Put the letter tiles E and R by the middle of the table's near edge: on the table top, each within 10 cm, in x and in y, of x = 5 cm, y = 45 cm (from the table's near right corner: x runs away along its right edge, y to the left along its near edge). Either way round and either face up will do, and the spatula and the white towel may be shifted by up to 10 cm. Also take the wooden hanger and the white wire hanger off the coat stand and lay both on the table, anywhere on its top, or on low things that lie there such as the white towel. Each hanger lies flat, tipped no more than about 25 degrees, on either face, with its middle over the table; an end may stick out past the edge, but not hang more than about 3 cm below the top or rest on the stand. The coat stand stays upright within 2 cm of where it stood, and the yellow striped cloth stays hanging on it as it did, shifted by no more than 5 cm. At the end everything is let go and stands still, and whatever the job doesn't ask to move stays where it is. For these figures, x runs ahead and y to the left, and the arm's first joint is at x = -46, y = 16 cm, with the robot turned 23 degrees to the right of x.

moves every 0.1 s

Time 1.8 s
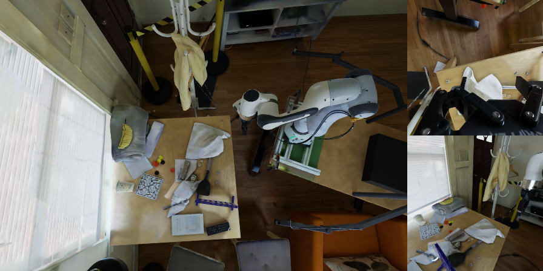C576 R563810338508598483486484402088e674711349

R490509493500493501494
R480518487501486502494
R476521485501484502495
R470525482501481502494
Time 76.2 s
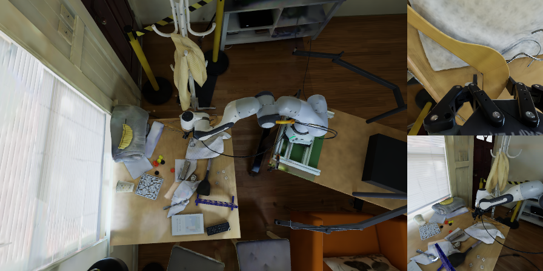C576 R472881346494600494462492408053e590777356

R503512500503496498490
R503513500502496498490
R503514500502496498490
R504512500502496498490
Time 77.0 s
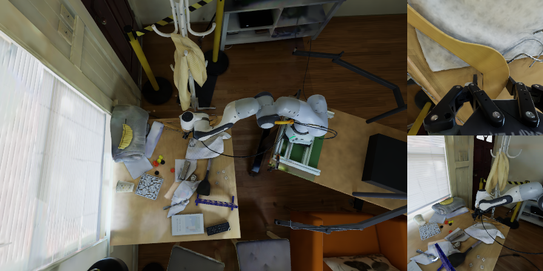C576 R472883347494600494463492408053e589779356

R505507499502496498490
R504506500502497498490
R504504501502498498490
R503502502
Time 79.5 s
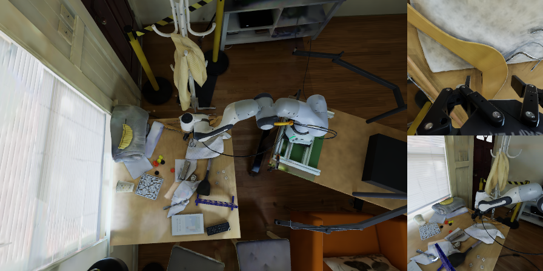C576 R472884346496600496465495406076e589779355

R505457499
R517444496
R530438493
R548441489
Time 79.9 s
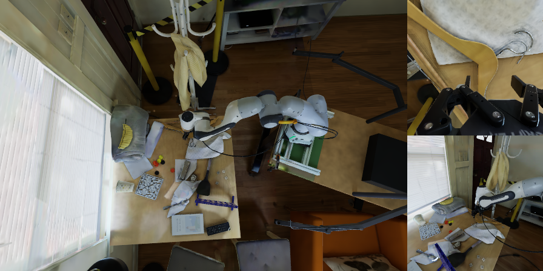C576 R474871345494600497465495406076e592769355

R560445487
R566449486
R569450485
R554465488
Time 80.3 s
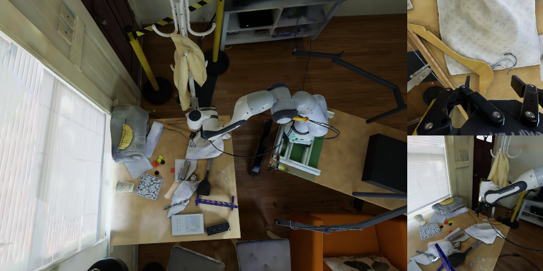C576 R486857343496600498464496407076e600750354

R538479491
R522491493
R511499494498499502500
R504501495498499502500
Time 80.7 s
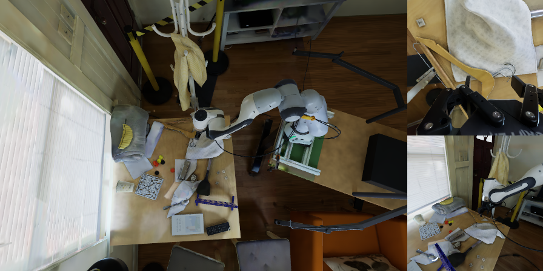C576 R495852342497600498464497407076e607740354

R501500495497499502500
R500497495498499502500
R500496496
R500496497
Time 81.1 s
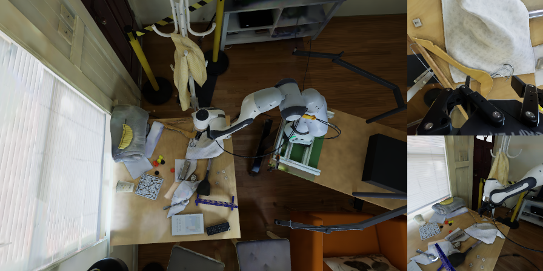C576 R496852341496600496464495407076e608739355

R500497498
hold
hold
R499502501
R499502501
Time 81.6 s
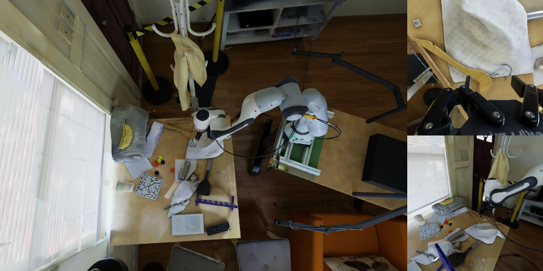C576 R496852340495600496465495407076e608739355

R499501501
R499501501
hold
hold
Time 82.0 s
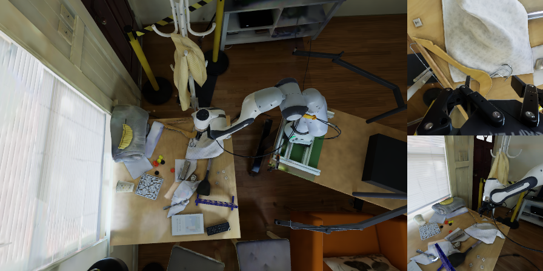C576 R496852340495600496465495406076e608739355

hold
hold
hold
hold
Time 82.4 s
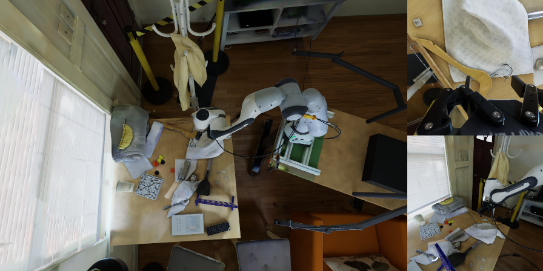C576 R496852340495600496465495406076e608739355

hold
hold
hold
hold
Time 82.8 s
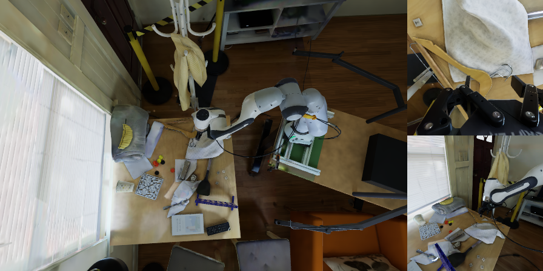C576 R496852340495600496465495406076e608739355

hold
hold
hold
hold
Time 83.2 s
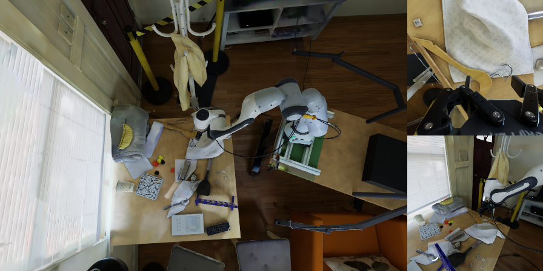C576 R496852340495600496465495406076e608739355

done
